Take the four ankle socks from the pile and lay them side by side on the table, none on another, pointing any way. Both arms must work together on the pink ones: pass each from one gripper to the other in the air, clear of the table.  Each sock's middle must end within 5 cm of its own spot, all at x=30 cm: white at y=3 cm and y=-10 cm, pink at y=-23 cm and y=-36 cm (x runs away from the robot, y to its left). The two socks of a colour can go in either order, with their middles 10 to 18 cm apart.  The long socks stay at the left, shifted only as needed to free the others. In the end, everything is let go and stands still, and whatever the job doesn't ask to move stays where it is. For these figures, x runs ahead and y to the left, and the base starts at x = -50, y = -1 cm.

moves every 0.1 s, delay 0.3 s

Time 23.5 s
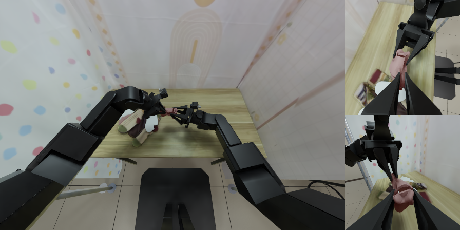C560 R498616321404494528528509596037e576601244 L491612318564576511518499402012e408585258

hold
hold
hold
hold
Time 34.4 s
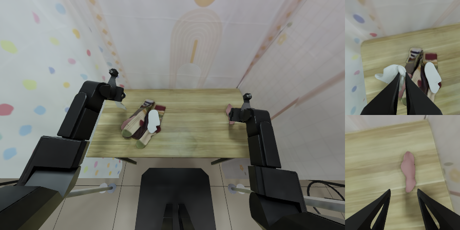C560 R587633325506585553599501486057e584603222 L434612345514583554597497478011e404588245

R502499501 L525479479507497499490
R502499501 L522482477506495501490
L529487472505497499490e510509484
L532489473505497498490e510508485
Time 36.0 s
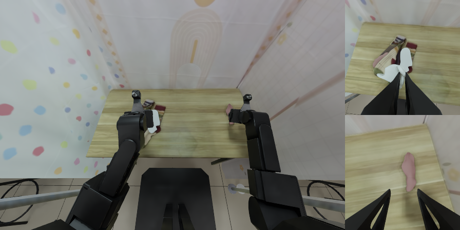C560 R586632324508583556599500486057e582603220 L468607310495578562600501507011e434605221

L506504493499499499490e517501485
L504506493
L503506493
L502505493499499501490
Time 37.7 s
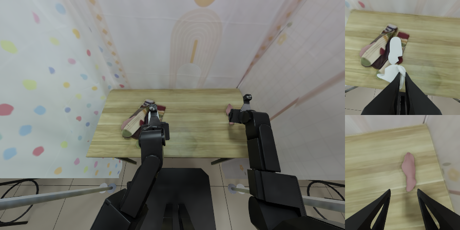C560 R586632324508583556599500486057e582603220 L483615300496580560600499508011e449606210

L497498500
L497498500
L497498500
L498498501
L499498501
L499498501
L499498500
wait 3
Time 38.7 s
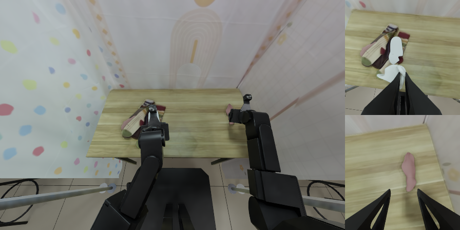C560 R586632324508583556599500486057e582603220 L482615300495580560600500509011e449606210

hold
L502503504499500500490
L504506508
L511513518497501500490
L517521527496501500490
L516515524
L516516522497500499490
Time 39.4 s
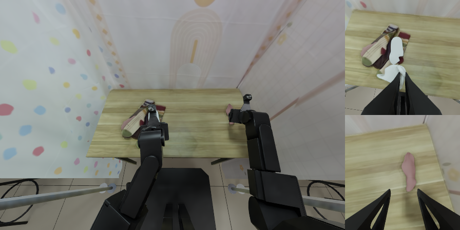C560 R586632324508583556599500486057e582603220 L482615300495580560600500509011e449606210

L518521525496500499490e506501532
L521521531496501499490e507500540
L522519532497503501490
L522524528495501500490
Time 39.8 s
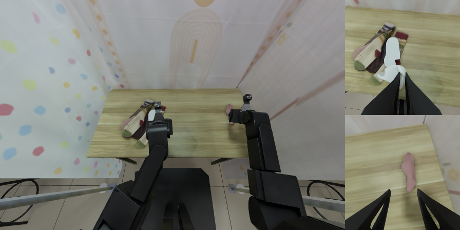C560 R586632324508583556599500486057e582603220 L486622308495582557599500510011e452607217

L524523526495501499490
L522521529496501499490e507495539
L519522529496500499490e503493542
L518520530497503503490
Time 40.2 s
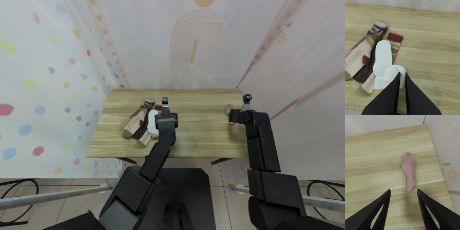C560 R586632324508583556599500486057e582603220 L493629318495584554600500509010e456607230

L517523528495502502490
L521525527494501500490
L522520527495501499490e513487539
L520519528496501500490e510484542
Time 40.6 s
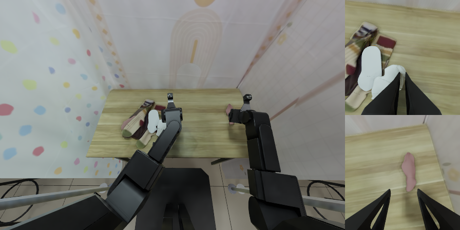C560 R586632324508583556599500486057e582603220 L498636328496586551600499509010e459605242

L516520530497502503490
Re501500500 L511516517496501502490e508486529
L515514513496500500490
L509508510
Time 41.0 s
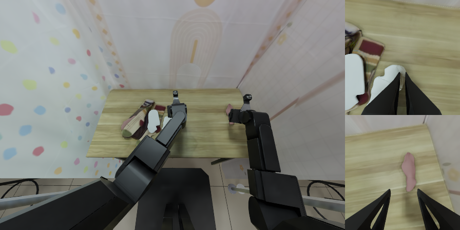C560 R586632324508583556599500486057e582603220 L505643339497588548600498509010e463601254

L506504506
L505500503
L504500502
L504499502
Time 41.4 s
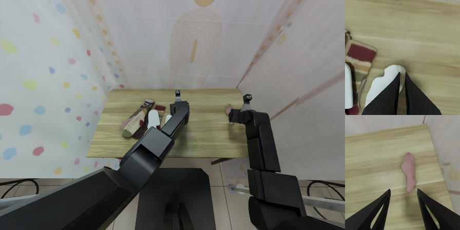C560 R586632324508583556599500486057e582603220 L508648343496589545600500509010e466597261

L503499501
L502499501
hold
hold
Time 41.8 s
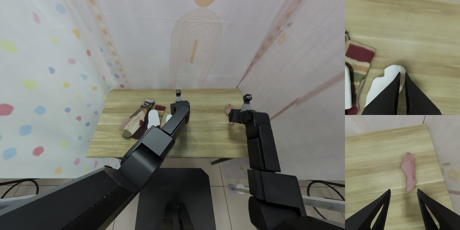C560 R586632324508583556599500486057e582603220 L509648343496590544600500509010e466597262

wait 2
Le490495511
Le482489522
L493499504502503505491e475485528
L483503504500500504490e472483530
L489501502
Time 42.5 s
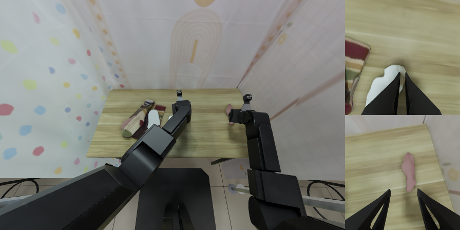C560 R586632324508583556599500486057e582603220 L513648342500590543599495510010e466595265

L497498501
L499502497
L499502497
L497500499
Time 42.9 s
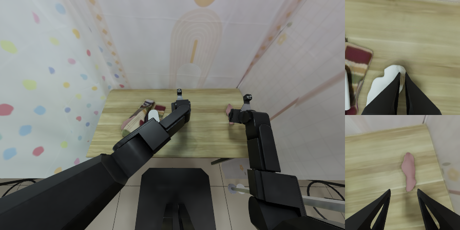C560 R586632324508583556599500486057e582603220 L510648344498590544600499508010e460591272

L495499501
L497499502
hold
hold
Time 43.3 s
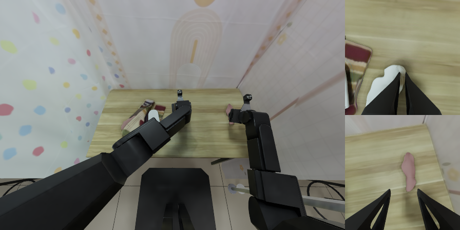C560 R586632324508583556599500486057e582603220 L510648343497590543600500508010e460591273

hold
hold
hold
hold
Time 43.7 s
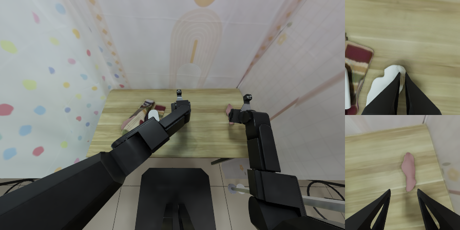C560 R586632324508583556599500486057e582603220 L510648343497590543600500508010e459590274

L503503505
L506506510
L508509512
L512512509497499499491
L514515506496499499491
L511517505495499500491
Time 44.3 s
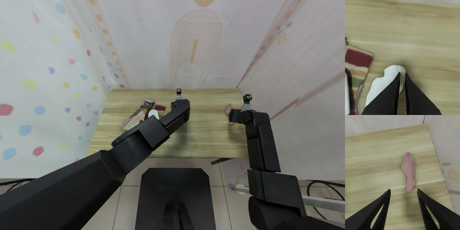C560 R586632324508583556599500486057e582603220 L510648347497589546600500508010e460589276

L507515499495499501522e514490509
L503512493496499501522e507495504
L500510492498501502518
L501507494
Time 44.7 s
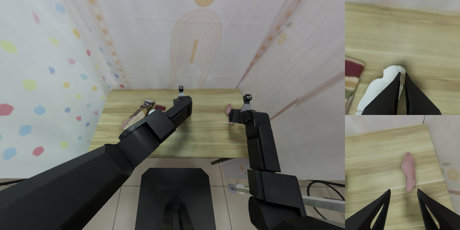C560 R586632324508583556599500486057e582603220 L514650353498589545600498509011e466585280

L502507494
L503507493
L500507494
L502504496
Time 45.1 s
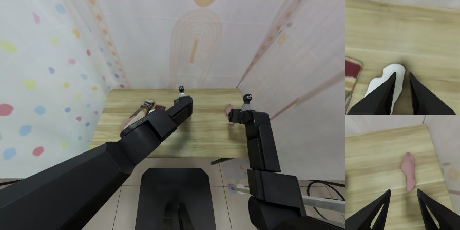C560 R586632324508583556599500486057e582603220 L514651352498590544600498509030e467584281

L502503497
L502490497
L501476497
L498465500502502499500
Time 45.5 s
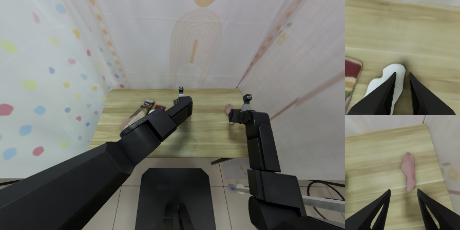C560 R586632324508583556599500486057e582603220 L514652352497590543600499509030e467584281

L491461503504504499500
L474472500503507500511
L466480497503510500511
L460486494503511500506
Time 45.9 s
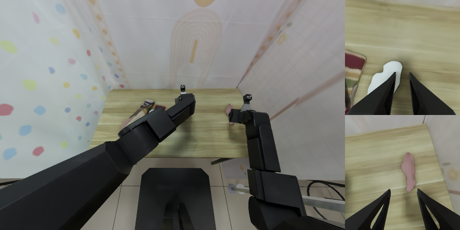C560 R586632324508583556599500486057e582603220 L515645349498592539600499508030e463584281

L461490489502512500509e443499492
L464490486501512499508e446496491
L464488488502512500505
L464488488501511499509
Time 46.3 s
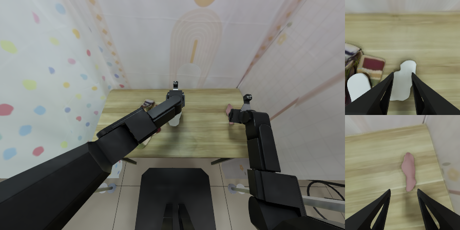C560 R586632324508583556599500486057e582603220 L502639348502592540600500496041e446584281

L465490484500511499509
L463490485501511500506
L463490486500511500509
L462489487500510500508
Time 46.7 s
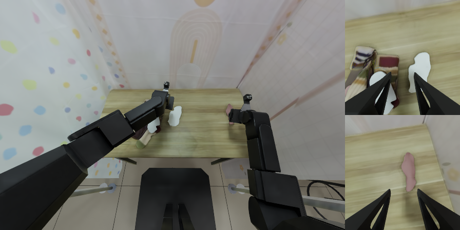C560 R586632324508583556599500486057e582603220 L489636345509591539598500480053e427582278

L462488488501510500505
L461490488501511500510
L460492488501511500509
L459492488501510501505
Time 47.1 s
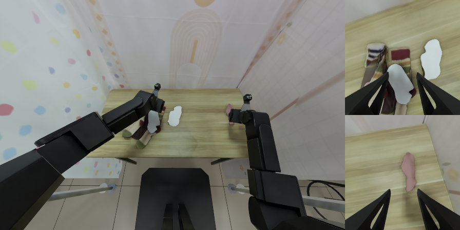C560 R586632324508583556599500486057e582603220 L475634340514592536593500464063e411577273

L459494489500510501505
L460496490500510500505
L458498492500509501500
L455501494500509502500
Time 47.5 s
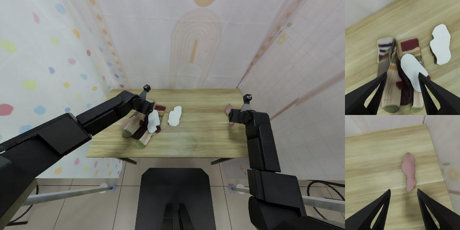C560 R587632324508583556599500486057e582603220 L461632336520592533586499449072e397569267

L452505496500508502500
L454505498500507502500
L465502500500504503500
L471499503500503503500
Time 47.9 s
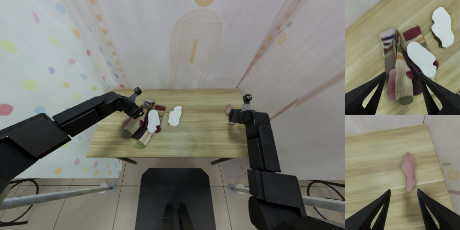C560 R587632324508583556599500486057e582603220 L449632332527592529576498435075e388562263

L477498504501504501500
L474499504501503502500
L473500503501502503500
L478498504502502502500
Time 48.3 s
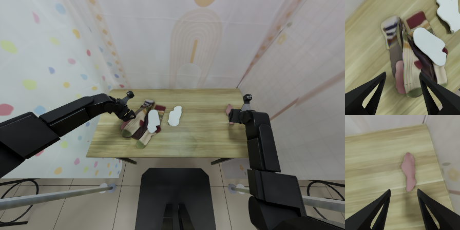C560 R587632324508583556599500486057e582603220 L439635330529592525570497429075e384558261

L481497504502502502500
L482496503501502503500
L482496504501501503500
L483496505502501503500
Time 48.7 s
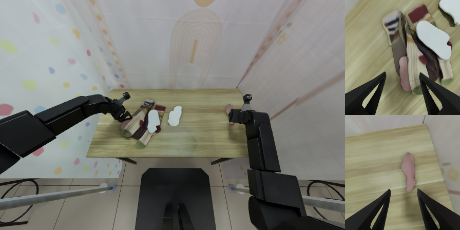C560 R587632324508583556599500486057e582603220 L434637330531592524567497426075e383556261

L483497504502502502500
L486495503
L487495505501499503500
L490494504501500503500
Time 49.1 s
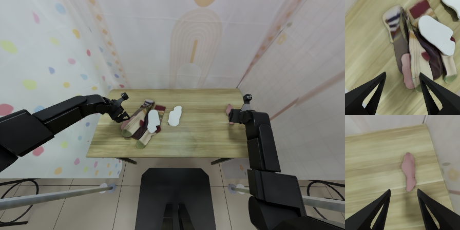C560 R587632324508583556599500486057e582603220 L431638330531592523565497424075e383555261

L492494504
L493494504
L492494504
L493495503
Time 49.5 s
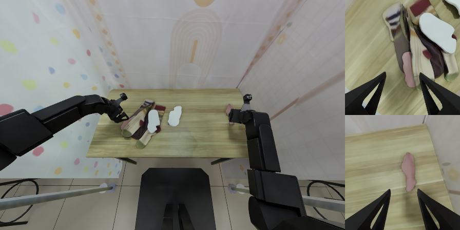C560 R587632324508583556599500486057e582603220 L430638330531592522564497424075e382554261

L496497502
hold
hold
hold
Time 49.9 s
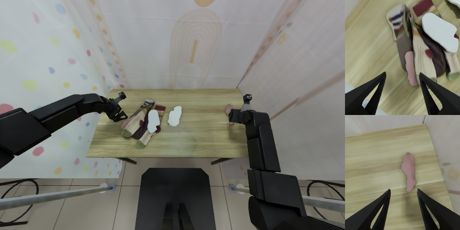C560 R587632324508583556599500486057e582603220 L428637331529593523565499424075e382553261

L501505497502495499481
L502510493503490497481
L506516484502489496470
L509520478501489496483
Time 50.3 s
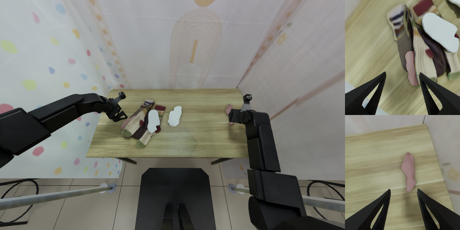C560 R587632324508583556599500486057e582603220 L427636332529593525566500425071e382554260

L512518484501492496480
L512517488500494496491
L512520494498496497494
L514524496496499498500
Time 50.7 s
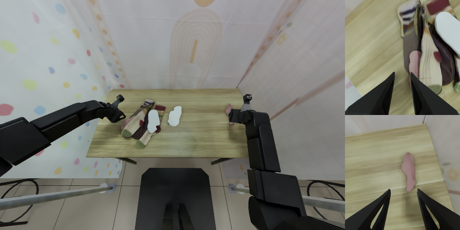C560 R587632324508583556599500486057e582603220 L426642330525591534577503437033e381557256

L515523497497500498500
L510519497
L506512496
L506509496
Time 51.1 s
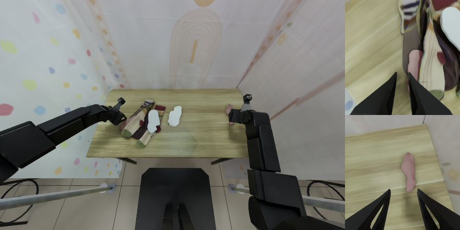C560 R587632324508583556599500486057e582603220 L427647329524591534580501440025e383559256

L509507496499500499474
L509507496499500499474
L510507496499500498488
L508506495
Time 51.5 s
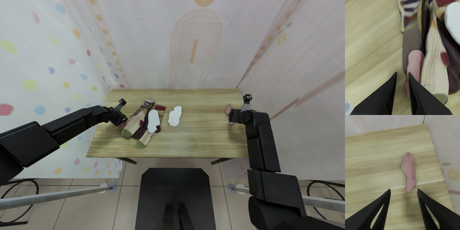C560 R587632324508583556599500486057e582603220 L427649329524591534580502441019e384561257

L504506495
L502505495
R491499500504494501500 L502505495
R482498500509487502500 L502504496
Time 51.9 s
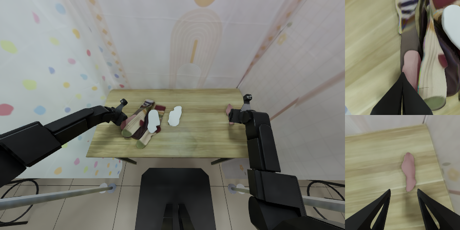C560 R587632324508583556599500486057e582603220 L428649329525590535580501440000e385562257

R479500495510485502505 L502504496
R480502491509485501505 L501504496
R478499494510485501505 L500503497
R478498496510485501500 L499501497
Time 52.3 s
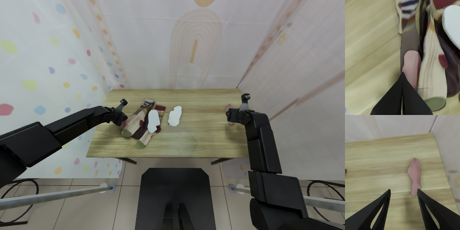C560 R582630327500577564600503496058e584603218 L428649329525590535581501441000e385562257

R478499495510484501500 L495497501
R478501494510484501500 L492492503
R479504493508485501505 L490482508
R479508492507485502505 L487472513
